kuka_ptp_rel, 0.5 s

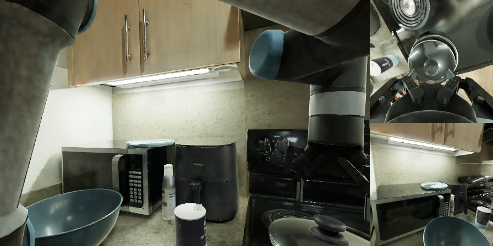R joints -238 -75 91 -100 -91 -38, 406 -407 174, -7 8 -99, -35 -94 -5, 85. Camera 22 -299 326, 92 39 0, 39 -92 -3

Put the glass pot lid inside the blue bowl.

PTP_REL {A1 0.02, A2 -0.11, A3 1.05, A4 -1.49, A5 -0.09, A6 0.02}
GRIP(84.8)
